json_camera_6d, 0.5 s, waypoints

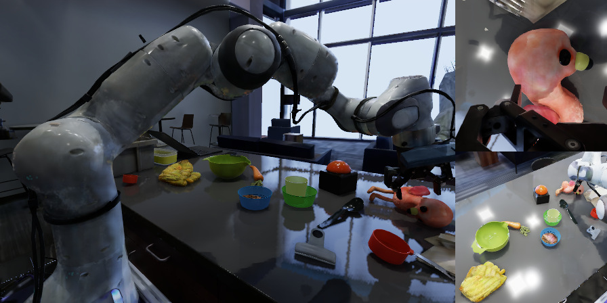R 550 130 638, 30 92 26, -92 21 33, 84. Camera 345, -2 -98 -21
{"arm": {"position": [0.550, 0.130, 0.638], "rotation": [-0.248, 0.340, -0.907, -0.921, 0.209, 0.329], "gripper": 0.084}}

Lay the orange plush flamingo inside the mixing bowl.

{"arm": {"position": [0.580, 0.163, 0.651], "rotation": [-0.241, 0.360, -0.902, -0.912, 0.235, 0.337], "gripper": 0.084}}
